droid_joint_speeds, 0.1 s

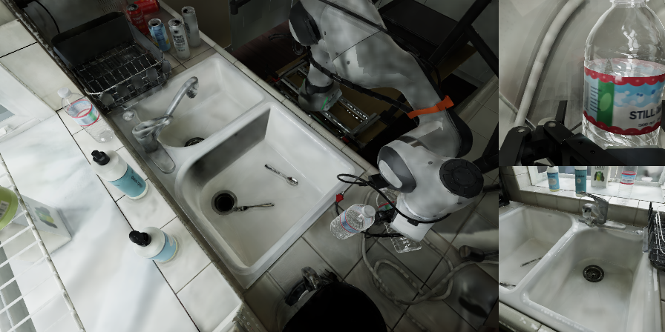R joints 7 38 60 -105 -27 124 17, 289 570 21, -16 10 -98, -84 50 19, 86. Camera 737 434 723, -28 -36 -89, -78 62 0

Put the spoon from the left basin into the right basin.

[0.00, 0.00, 0.00, 0.00, 0.00, 0.00, 0.00, 0.03]
